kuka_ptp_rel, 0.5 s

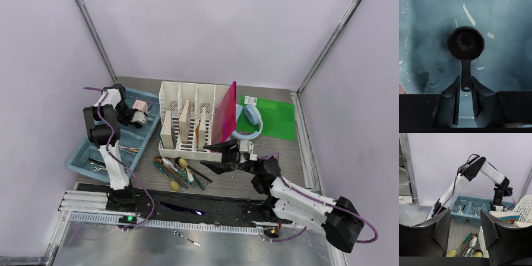R joints 50 51 20 58 -33 10, 118 -14 330, 6 92 39, 99 -10 8, 53. L joints 14 125 98 -64 8 113, 409 412 37, -1 -15 -99, -99 16 -2, 17. Camera -185 -2 978, 51 2 -86, 7 -100 2

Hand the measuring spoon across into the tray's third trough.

R: GRIP(54.1)
L: PTP_REL {A1 0.03, A2 -0.15, A3 -0.24, A4 0.17, A5 -0.01, A6 0.21}
L: GRIP(30.0)
